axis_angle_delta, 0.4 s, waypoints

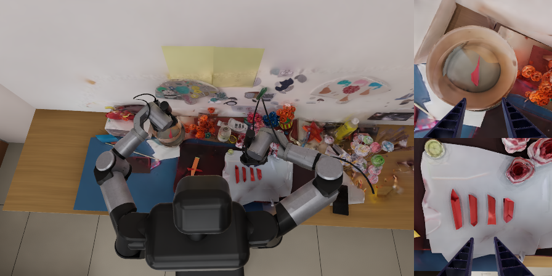R 296 -257 135, 0 0 -100, 0 -100 0, 28. L 517 163 148, 29 1 -96, 32 -94 9, 48. Camera 7 -46 1308, 35 1 -94, -3 -100 -2

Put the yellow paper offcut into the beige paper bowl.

right position: 0.0 0.0 0.0; rotation: -0.14 0.98 -0.11 0.1; gripper: 2.7
left position: -7.1 -10.2 -4.9; rotation: -0.38 0.67 0.64 8.7; gripper: 4.8
